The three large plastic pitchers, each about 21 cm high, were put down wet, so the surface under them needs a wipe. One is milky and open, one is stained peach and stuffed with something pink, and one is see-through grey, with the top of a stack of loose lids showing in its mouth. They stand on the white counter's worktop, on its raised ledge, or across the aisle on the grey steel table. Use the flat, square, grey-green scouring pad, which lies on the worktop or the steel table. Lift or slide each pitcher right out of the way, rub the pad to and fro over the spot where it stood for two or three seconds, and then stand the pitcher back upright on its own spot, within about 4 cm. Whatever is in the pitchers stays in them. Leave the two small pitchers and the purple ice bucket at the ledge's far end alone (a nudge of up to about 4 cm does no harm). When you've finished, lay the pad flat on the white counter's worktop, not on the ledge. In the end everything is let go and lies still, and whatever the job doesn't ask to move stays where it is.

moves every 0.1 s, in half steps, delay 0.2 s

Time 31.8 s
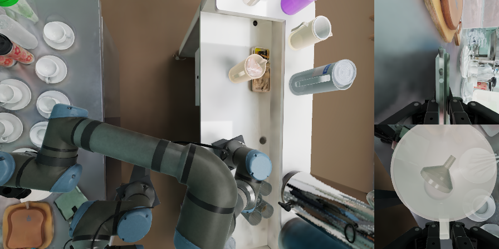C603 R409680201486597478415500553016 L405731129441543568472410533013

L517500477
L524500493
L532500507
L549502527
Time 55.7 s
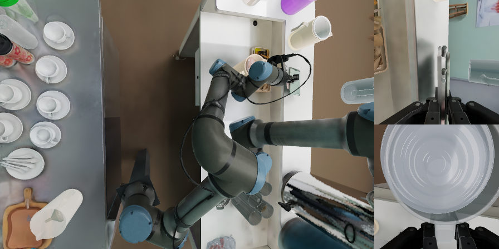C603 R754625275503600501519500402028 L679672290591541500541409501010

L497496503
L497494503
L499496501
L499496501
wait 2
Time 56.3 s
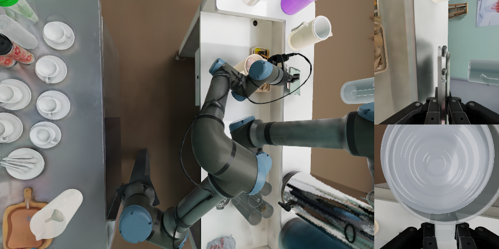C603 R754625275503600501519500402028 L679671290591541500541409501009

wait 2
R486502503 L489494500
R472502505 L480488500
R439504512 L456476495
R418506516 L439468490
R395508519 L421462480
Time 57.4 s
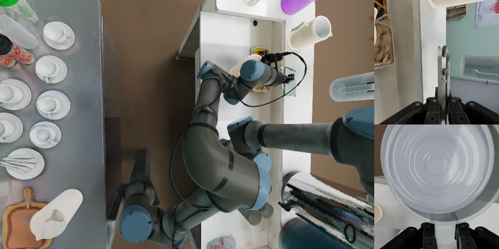C603 R733626279503600501518500402028 L662663286591541500541409501009

R388510520 L411464447
R390508519 L418466451
R390510519 L424470454
R391512518 L448480467
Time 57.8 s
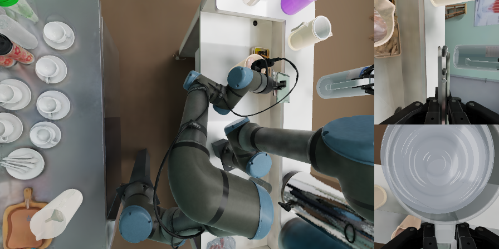C603 R712628282503600501518500402028 L646656277591541500541409501009

R395516519 L466488477
R414524515 L489494491
R429534511 L494498494
R455544505 L500500500
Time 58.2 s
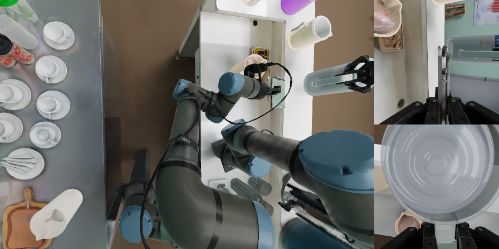C603 R693630285503600501519500402028 L637653272591541501541409501009

R469550505
R487548501
R493542501
R499530499
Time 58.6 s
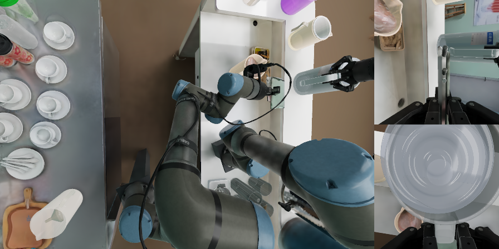C603 R685637287503600501519500402028 L636653271591541500541409501009

R499520499
R499510499499500499528
R500506500499500499528
R500504500500500500528
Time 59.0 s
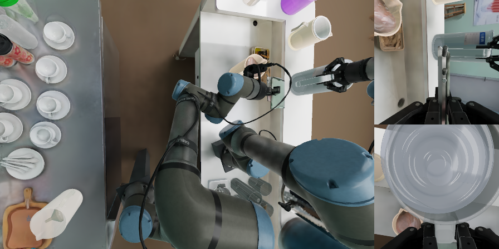C603 R685642287503600501519500402028 L637652271591541500541409500009

R497502500500500500520
R497504500500500500507
hold
hold
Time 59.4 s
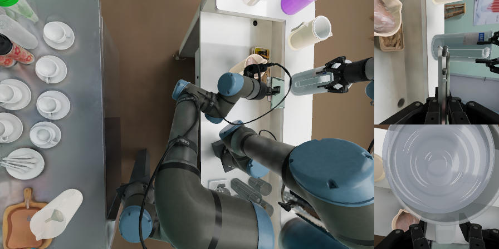C603 R685642287504600501518500402055 L637652271591541500541409500009

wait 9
R500484500 L487504507
R500470500 L474506517
R500436500 L445514535501500501491
R499414501 L423518548
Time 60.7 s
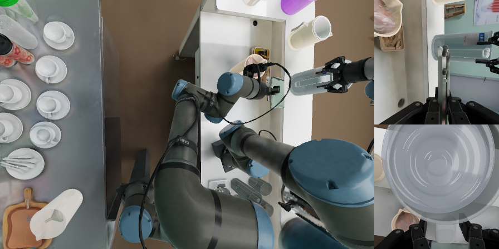C603 R684642287504600501518500402055 L635653272591541500541409500009

R491404503 L401522559504500501491
R482412504 L394524563
R459448510499496499500 L386530570506502500491
R443476517499492496500 L382536574
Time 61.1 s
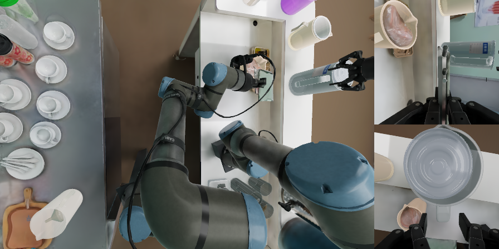C603 R684628287503600500518500402055 L621657281591542501542409500009

R421526525499488493500 L385548577
R411552529500488492500 L389560578503502500491
R399586532500488492500 L408572574503504503491
R401596530501486490500 L419578572503504503491
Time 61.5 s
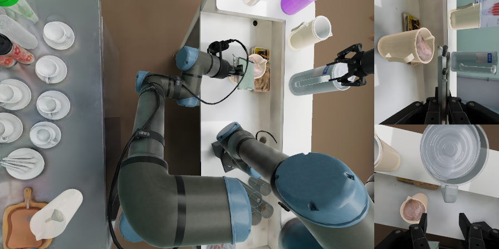C603 R673626290506600500523498403055 L600664295591542501542409497009

R402610529503486492500 L443590565500506503491
R406614528504484490500 L454596562499508504491
R409620528504486490500 L478604555497510503491
R411624526504484490500 L488606554497510503491
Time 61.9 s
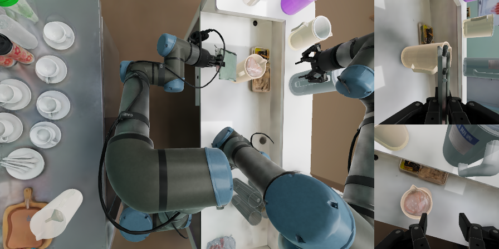C603 R655644296512599502532498405055 L586679308590543498543410495009

R412624525504486490500 L504610550497510500491
R414624523507484490500 L510608547499510501491
R418618519507486490500 L520608540497510500491
R421616516506486492500 L522604537496510501491
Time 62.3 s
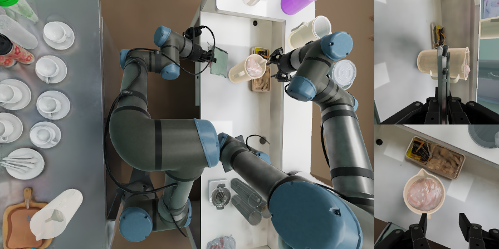C603 R638666301518598506540499409055 L584698318590544492543410494009

R439586509504490493500 L521580527497508500491
R455562505504492496500 L515558518499506501491
R480526503 L508526506
R491512503 L504512501
